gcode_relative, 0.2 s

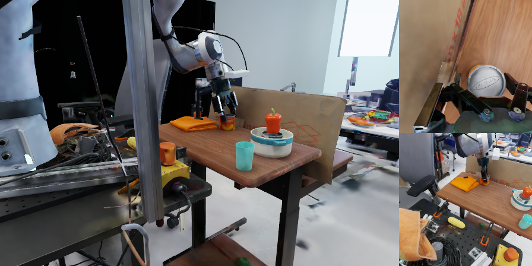R 692 57 34, 12 -29 -95, -94 -34 -1, 82. Camera 17 -674 268, 56 78 -28, 81 -58 0

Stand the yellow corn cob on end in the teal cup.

G91 G1 X-6.4 Y-0.2 Z37.7 A-1.6 B-0.2 C-1.0 S82.4
